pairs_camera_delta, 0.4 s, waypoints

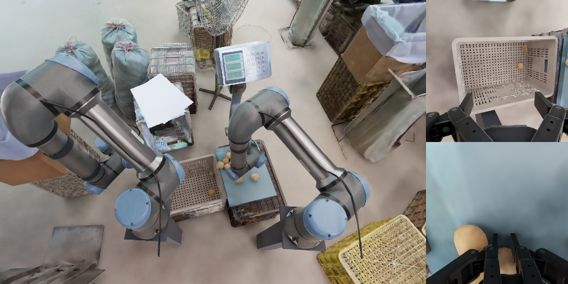R 150 133 1457, -6 48 88, 9 88 -47, 20. L -368 120 1202, 28 39 87, 93 -33 -16, 87. Camera 1708, 1 -47 -88

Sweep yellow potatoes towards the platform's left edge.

R: position x=-30 y=+0 z=-2 rotation rx=+0.0 ry=-1.0 rz=-0.9 | L: position x=+0 y=+0 z=+0
